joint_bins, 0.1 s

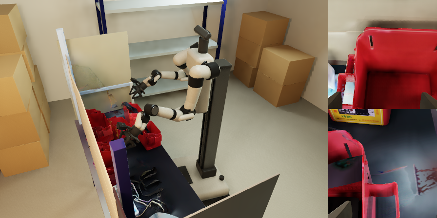R joints 35 38 21 -147 36 47 -1, 459 -256 174, 82 14 -56, 16 -99 -1, 63. L joints 0 -3 19 -122 -22 69 -23, 603 344 239, 77 18 -61, 21 -98 -2, 57. Torso joints 684. Base. Camera 627 1319 1124, -21 -80 -56, -97 26 0

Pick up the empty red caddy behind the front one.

128 128 128 128 128 128 128 181 128 133 134 133 130 122 123 165 128 128 128 128
